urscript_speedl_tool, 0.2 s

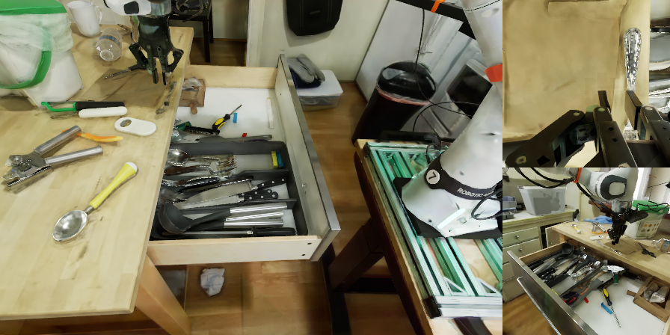R -231 381 642, -9 99 -5, 99 8 -6, 23. Camera 425, 4 76 65, 100 -6 0

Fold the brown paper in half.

speedl(in_tool([0.004, -0.008, -0.001, 0.02, 0.06, 0.04]), a=5)
rq_move(188)
